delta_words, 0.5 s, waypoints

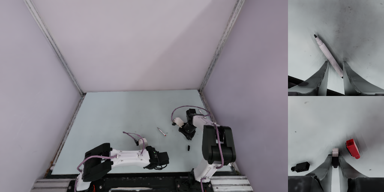R 284 850 371, -13 99 8, 58 1 81, 11. L -15 847 221, -20 86 46, 91 -1 41, 23. Camera 864, -3 74 68, 100 3 0

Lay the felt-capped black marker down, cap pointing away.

R up 14 tipaway 0 close 11 L left 3 down 4 near 4 tipnear 1 tipleft 1 close 23
